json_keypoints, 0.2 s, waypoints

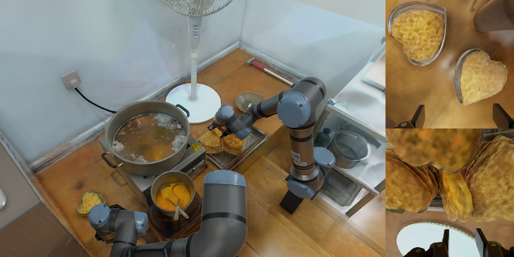R 567 -268 157, 39 -25 -89, 13 97 -21, 37. L 390 529 195, 0 0 -100, -78 -63 0, 87. Camera -78 540 1390, 45 -44 -78, -69 -72 0
{"right": {"points": [520.3, -238.1, 263.3, 563.7, -295.6, 163.1, 570.9, -240.0, 150.8]}, "left": {"points": [390.1, 528.2, 314.6, 348.0, 495.1, 194.7, 431.0, 562.1, 194.5]}}

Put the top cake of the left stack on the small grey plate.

{"right": {"points": [520.0, -238.1, 259.3, 563.4, -295.7, 159.1, 570.7, -239.8, 146.8]}, "left": {"points": [390.1, 528.3, 314.6, 347.7, 494.8, 194.7, 431.2, 562.3, 194.4]}}
